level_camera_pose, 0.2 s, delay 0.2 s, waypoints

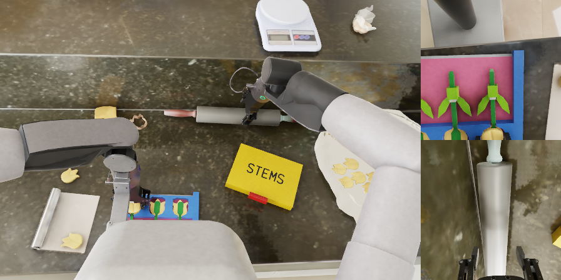R 169 765 638, -17 93 33, -2 33 -94, 57. L -119 816 353, 0 100 0, -100 0 -1, 37. Camera 846, 7 82 57, 100 -9 0
R542691410483593533498533406057 L470704338500600500400500499037

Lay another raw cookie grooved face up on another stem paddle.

R542691410484593532497532405058 L470704338500600500400500498038
